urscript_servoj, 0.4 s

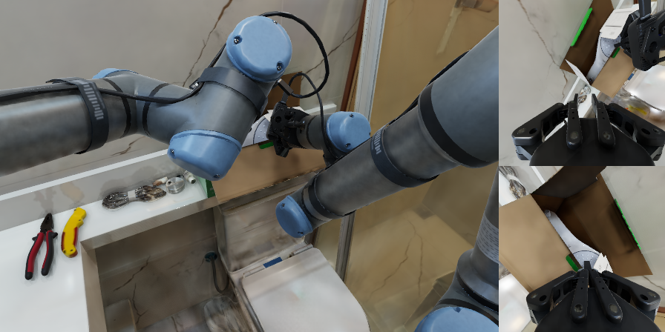R joints -57 -104 -136 26 81 -50, 574 -136 196, 78 32 -54, 63 -35 69, 0. L joints -125 -84 -114 -43 124 15, 436 20 338, 64 22 -73, -44 -68 -59, 30. Camera -123 -1 708, 74 -7 -67, -10 -100 0
servoj([-0.9953, -1.8097, -2.3738, 0.4597, 1.4197, -0.8752]) # right
rq_move(255) # right
servoj([-2.1811, -1.4587, -1.9885, -0.7570, 2.1591, 0.2532]) # left
rq_move(166) # left

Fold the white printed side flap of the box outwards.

servoj([-1.0365, -1.8800, -2.3322, 0.4911, 1.4541, -0.8989]) # right
rq_move(254) # right
rq_move(168) # left
